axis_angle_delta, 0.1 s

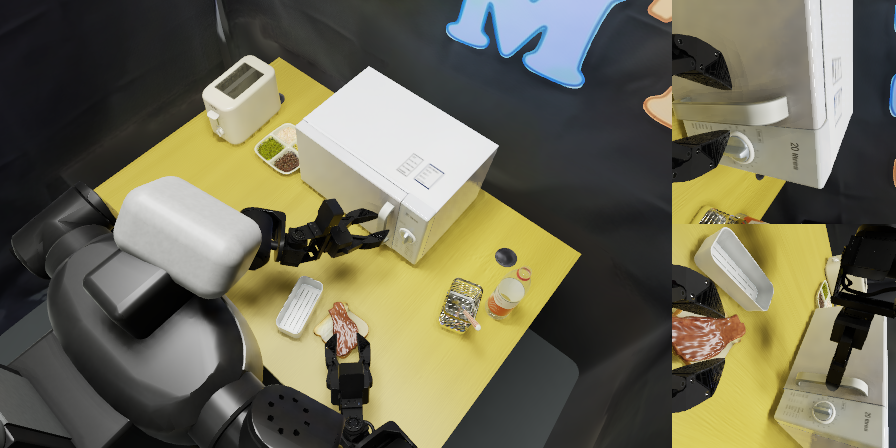R 279 -118 99, 65 62 -43, 69 -72 0, 44. L 537 -2 153, 88 -32 -35, -34 -94 0, 44. Camera 16 -332 1194, 37 34 -86, 67 -74 -1

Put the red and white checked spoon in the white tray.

right position: 0.0 0.0 0.0; rotation: -0.80 0.35 0.50 0.1; gripper: 4.4
left position: -0.1 -0.2 0.1; rotation: -0.76 0.26 -0.60 0.4; gripper: 4.5
